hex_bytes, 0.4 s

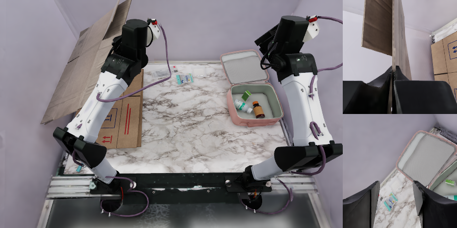R 365 448 564, 38 32 87, 69 53 -50, 53. L -198 425 556, -38 18 91, 45 90 0, 4. Camera 854, 0 87 49, 100 0 0

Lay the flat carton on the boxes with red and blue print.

80080080080080080066A8098067FD7F880E809FFF
